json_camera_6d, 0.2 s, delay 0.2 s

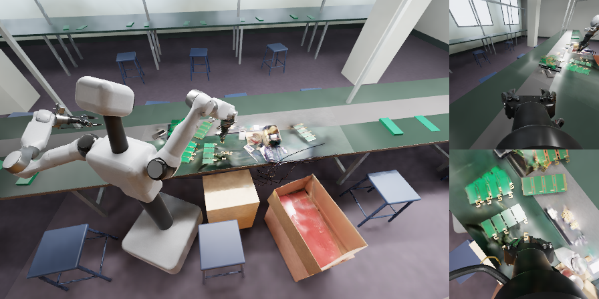R -16 -62 1426, -12 59 80, 46 -68 57, 14. L -910 -205 1394, 62 -4 78, 65 59 -49, 88. Camera 1115, 0 -65 -76
{"right": {"position": [-0.016, -0.062, 1.426], "rotation": [-0.879, -0.435, 0.195, 0.462, -0.678, 0.572], "gripper": 0.014}, "left": {"position": [-0.910, -0.205, 1.394], "rotation": [0.438, -0.810, -0.391, 0.647, 0.586, -0.488], "gripper": 0.088}}

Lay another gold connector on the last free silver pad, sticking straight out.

{"right": {"position": [-0.064, -0.018, 1.450], "rotation": [-0.991, -0.108, -0.083, 0.029, -0.762, 0.647], "gripper": 0.000}, "left": {"position": [-0.910, -0.205, 1.394], "rotation": [0.438, -0.810, -0.391, 0.647, 0.586, -0.488], "gripper": 0.088}}
